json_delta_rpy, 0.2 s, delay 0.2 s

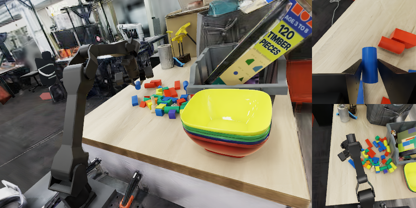R 540 125 58, 44 30 -85, 55 -83 -1, 25. Camera -112 -412 353, 73 51 -46, 46 -86 -21

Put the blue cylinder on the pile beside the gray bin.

{"arm": {"position": {"x": 1.3, "y": -12.4, "z": -1.1}, "rotation": {"roll": 0.1, "pitch": 0.1, "yaw": -0.2}, "grip": 0.21}}
